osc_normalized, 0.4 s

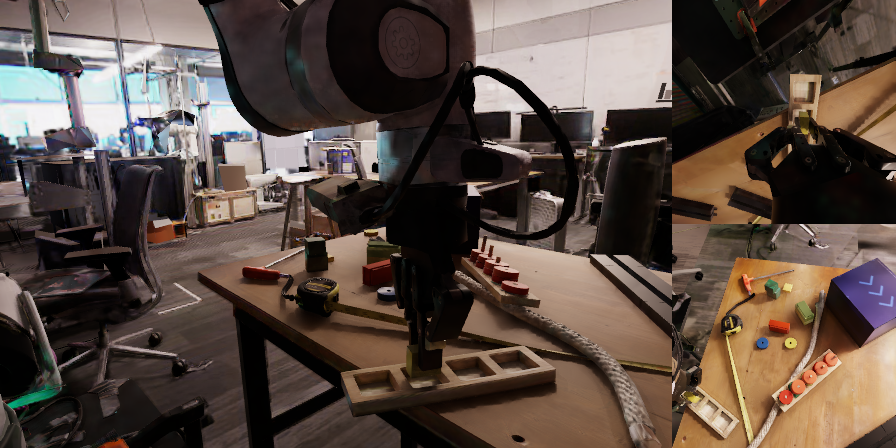R 375 -74 42, 0 0 -100, 47 88 0, 15. Camera 64 -311 258, 63 75 -22, 76 -65 -3

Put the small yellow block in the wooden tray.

[-0.010, -0.006, 0.001, -0.012, -0.001, 0.006, 1.00]
